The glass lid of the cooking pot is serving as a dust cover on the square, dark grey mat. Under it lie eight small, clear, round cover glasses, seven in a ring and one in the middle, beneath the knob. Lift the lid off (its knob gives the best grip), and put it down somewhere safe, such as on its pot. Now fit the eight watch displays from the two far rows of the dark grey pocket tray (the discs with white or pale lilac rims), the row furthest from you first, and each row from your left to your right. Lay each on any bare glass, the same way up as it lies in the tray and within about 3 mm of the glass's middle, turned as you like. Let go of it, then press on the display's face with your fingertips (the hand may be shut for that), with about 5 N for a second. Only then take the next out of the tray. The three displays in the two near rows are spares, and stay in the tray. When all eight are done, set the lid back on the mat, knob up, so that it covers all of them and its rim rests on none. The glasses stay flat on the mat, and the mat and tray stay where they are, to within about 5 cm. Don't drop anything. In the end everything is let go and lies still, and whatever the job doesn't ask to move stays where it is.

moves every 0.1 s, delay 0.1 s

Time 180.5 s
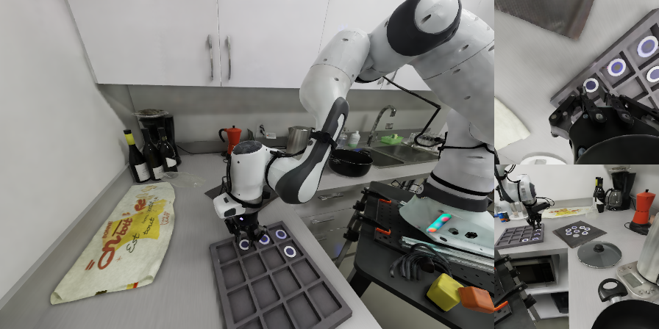C528 R494623333500600500594500466036e577482361

R502498501
R502498501
R502498501
R502498501
R502498501
R501502501
R501505501
R501507501
R501508501
R501507500
R501506500
R501506499
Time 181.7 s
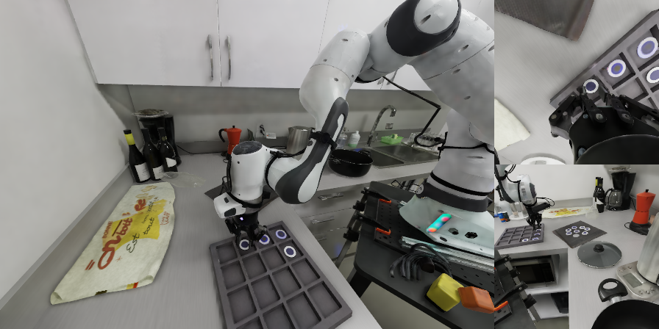C528 R494624333500600500594500466036e577482361

R501506499
R501506499
R500505499
R499504499500501500512
R498502499499501501512
R497502499499501501509
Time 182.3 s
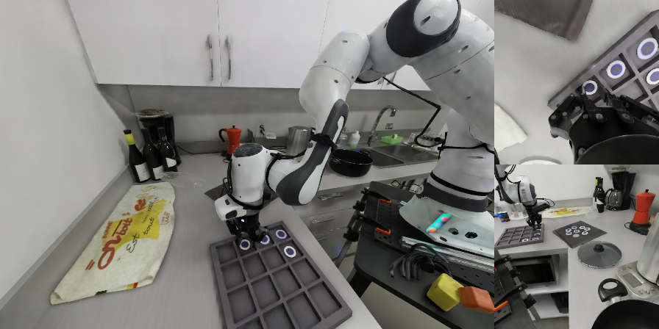C528 R495625333501600500594499466048e577482361

R497503499
R497505499
R498506499
R498505499
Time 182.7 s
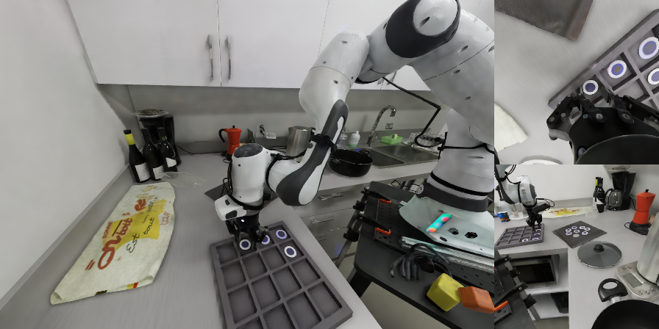C528 R495625333501600500594499466048e576482361

R498505500
R498504500
R498504500
R498503500
R498503500
R498503500
R499503500
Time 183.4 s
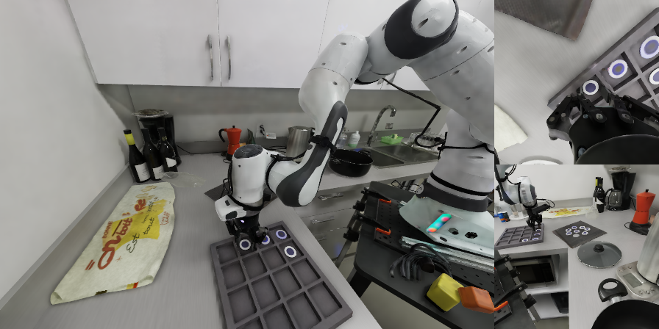C528 R495626333500600500594500466048e576483361

R499502500
hold
hold
hold
R499501500500500500460
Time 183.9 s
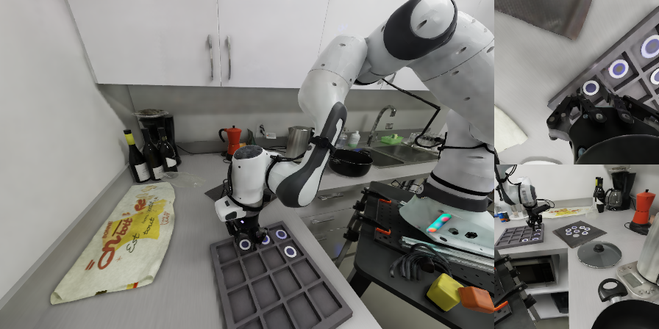C528 R495626333500600500594500465048e576483361

R499500500500500500460
R499500500500500500460
R499501501500500500465
R500500501500500500466
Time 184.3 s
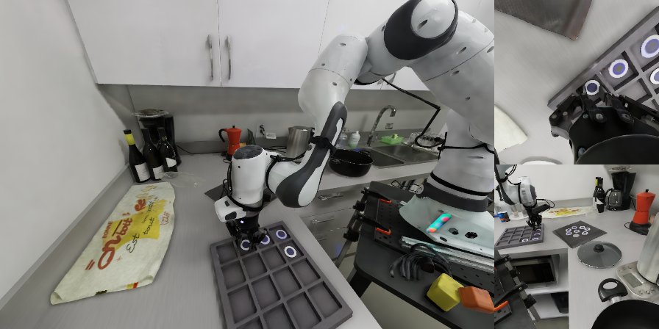C528 R494626333500600500594500465035e576483361

R500500501500500500466
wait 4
R502494501
R505488501
R506475501
R506462501
R509454516500505500490
R514450529500510499490
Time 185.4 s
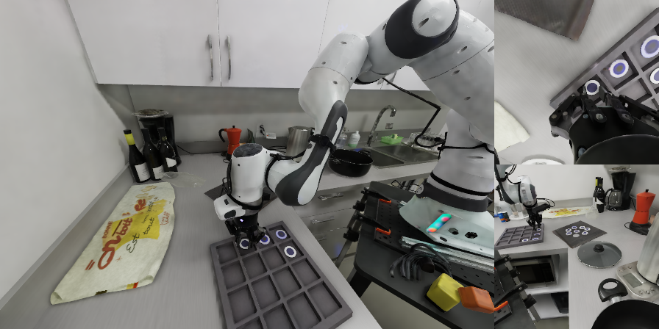C528 R493624333499600500594501465035e577482362

R523459553500519498490
R531470570499526497490
R535479581499530496490
R535485584499532497490
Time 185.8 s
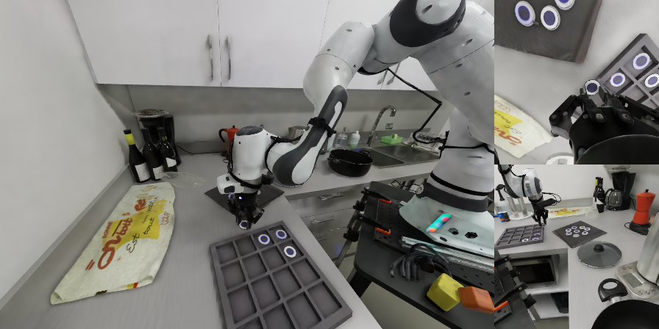C528 R494617350498600500586502449035e582476367

R533486581499533498490
R530486577498533499490
R528486575498533499490
R526485575498533499490
